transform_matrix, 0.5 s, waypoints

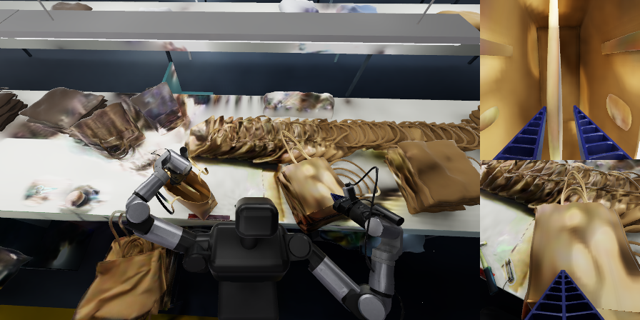R 241 -426 360, 77 28 -57, 35 -94 0, 0. L 367 369 266, 15 22 -97, 82 -57 0, 36. Camera -128 27 1292, 53 1 -85, -1 -100 -1
right matrix: 0.535 0.349 0.769 0.241 0.201 -0.937 0.285 -0.426 0.820 0.002 -0.572 0.360; gripper: 0.000
left matrix: 0.554 0.820 0.146 0.367 0.791 -0.573 0.216 0.369 0.261 -0.005 -0.965 0.266; gripper: 0.036

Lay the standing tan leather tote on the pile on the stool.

left matrix: 0.554 0.820 0.146 0.365 0.791 -0.572 0.217 0.371 0.261 -0.004 -0.965 0.231; gripper: 0.031
